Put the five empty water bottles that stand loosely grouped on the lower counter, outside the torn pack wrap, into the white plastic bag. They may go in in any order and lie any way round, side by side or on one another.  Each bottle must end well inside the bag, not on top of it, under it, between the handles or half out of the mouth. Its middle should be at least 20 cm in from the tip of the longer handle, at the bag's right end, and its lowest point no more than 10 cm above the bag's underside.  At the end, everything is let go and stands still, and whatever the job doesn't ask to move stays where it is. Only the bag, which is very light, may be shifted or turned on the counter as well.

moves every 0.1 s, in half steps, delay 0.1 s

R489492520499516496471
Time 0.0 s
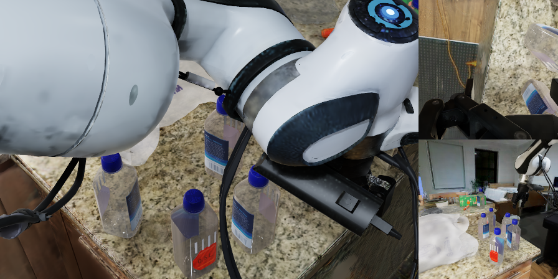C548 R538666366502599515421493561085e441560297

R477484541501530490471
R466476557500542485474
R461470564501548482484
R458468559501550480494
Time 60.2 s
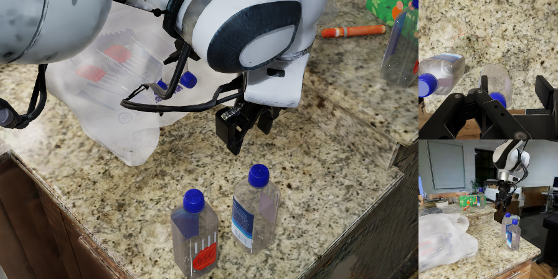C548 R513664392490599508576503565056e435560309

R518498449488512482500
R514498454489512485500
R513500458491510485500
R513500460491510485500
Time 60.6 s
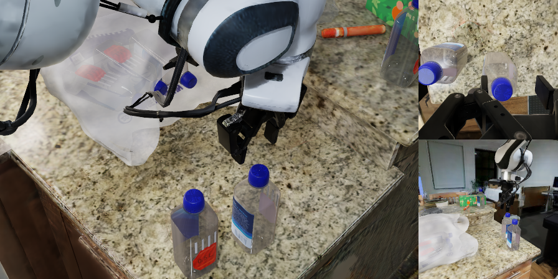C548 R515663387494600505579502562056e432561308

R513500460491510485500
R512500464491510485500
R510500470493508488500
R509500475493506488500
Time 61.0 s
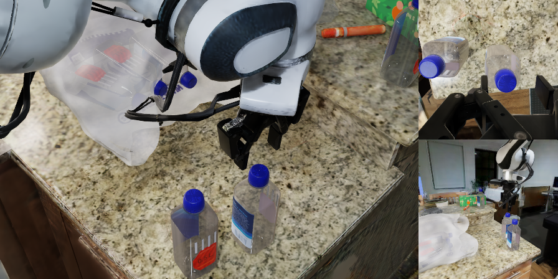C548 R516663384496600503580502559056e430561308

R507502479495504488500
R507502481494504490500
R507502481494504490500
R506502483494504490500
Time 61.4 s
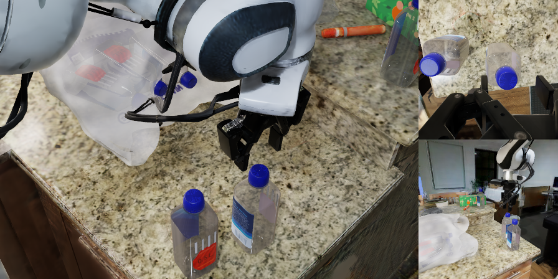C548 R516662383497600502581501559056e429561307

R505502487496504491500
R503502490498502493500
R502500494
hold
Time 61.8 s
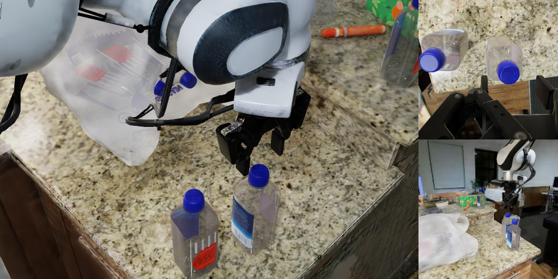C548 R517663381500600500582500558056e428561307

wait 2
R501502502
R501502504
R501502504
R501502504
R501502504
R501502504
R501518504502496501500
R503532505502494501500
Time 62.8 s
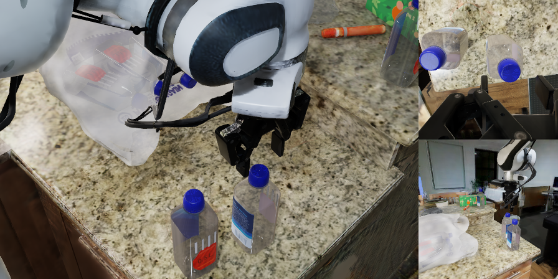C548 R517663381501600500582499558056e427561307

R501540502499492502500
R499540502499492502500
R499534502499490502500
R499528502502490501500
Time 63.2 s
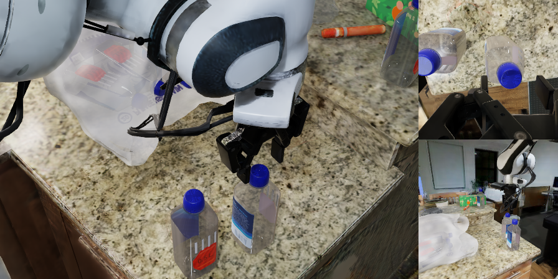C548 R517667381501600500581499558056e429561308

R500524500502490501500
R498522499500490500500
R498522499500490500500
R498518501500492500500
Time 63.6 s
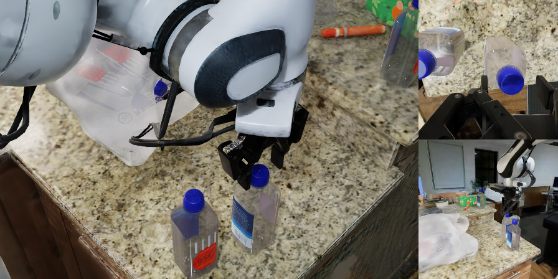C548 R517671381501600500580499560056e431561309

R498514501499492502500
R498508499499494502500
R498504499502494501500
R500502500502494501500
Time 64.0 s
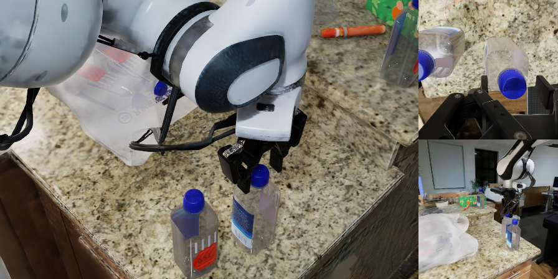C548 R517673381501600500579499561056e432561309

hold
hold
hold
hold
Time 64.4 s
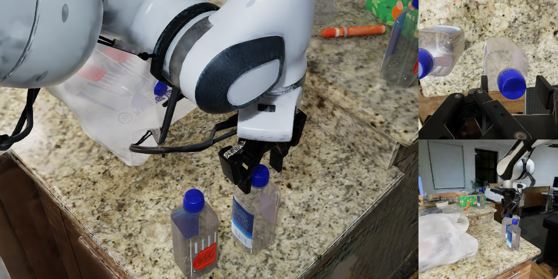C548 R517673381501600500578499563056e432561309

R498500501502500501460
R498498501500500500460
R498498501500500500460
R498498501500500500460
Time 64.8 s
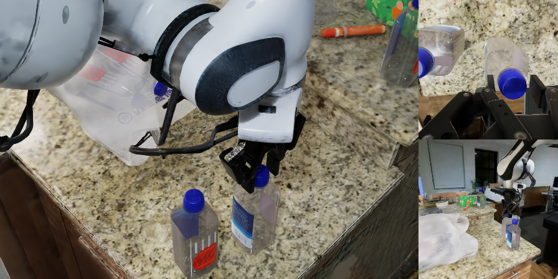C548 R517673381501600500578499563038e432561309

R498498499500502500467
R500498500500502500469
R500498500500502500469
R498498499500502500469
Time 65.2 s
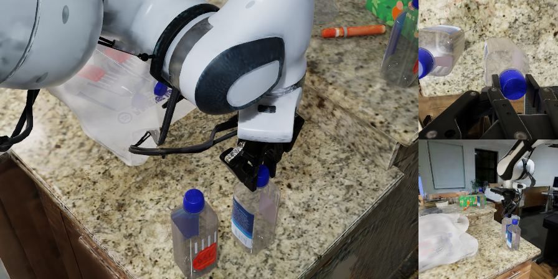C548 R517673381501600500578499563031e432561309

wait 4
R499484520512502511490
R498468541522502520490
R499460558531500531490
R501456566534498536490
R504472573535496538490
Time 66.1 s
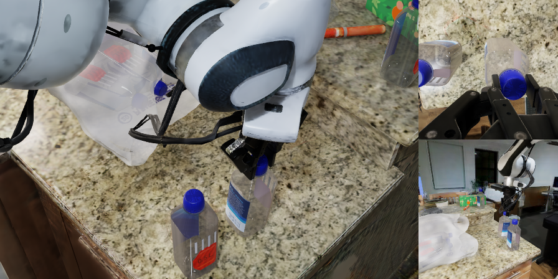C548 R517669386494599511580498561031e433560308

R505488578535494540490
R504506580537494541490
R504516580537494541490
R506524580537494541490
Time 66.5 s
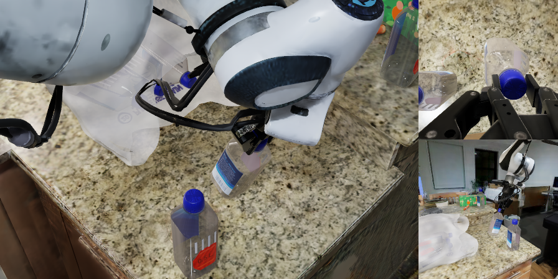C548 R516667395478593529580500560031e441560310

R506528580537494541490
R505530582537494541490
R507530583539496539490
R508530579538496537490
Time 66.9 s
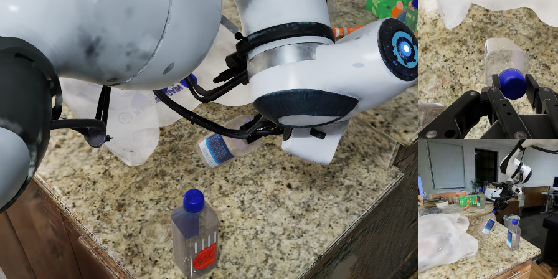C548 R516671405462581545580504560031e453562315

R510526571533496533490
R511522561530496528490
R511512544522496520490
R511506536518496517490
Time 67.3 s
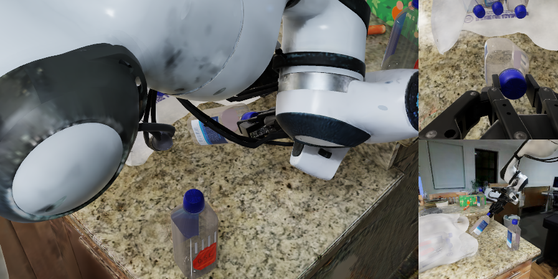C548 R516676413451567556579507561031e464566320

R510502532517496515490
R509500529517498515490
R509502527517498515490
R508504525517498515490
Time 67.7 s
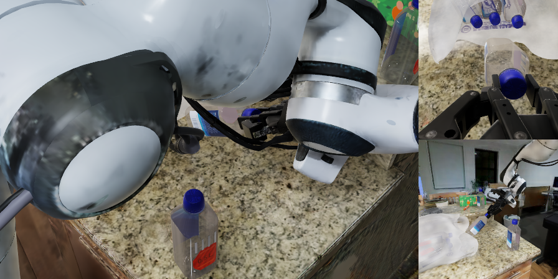C548 R516677417447560559578508561031e469568322

R508504525517498513490
R508504525515498512490
R509500521512496509490
R508496517511496507490
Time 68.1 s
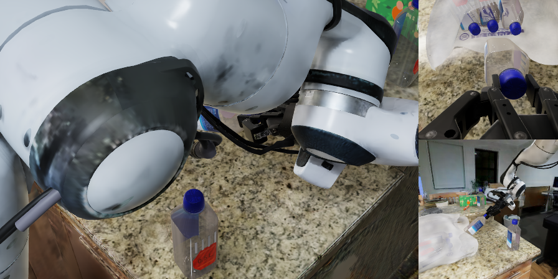C548 R516679420445555562578509562031e473570323

R507494512509498506490
R508492510507498506490
R506492508507498504490
R506492508507498504490
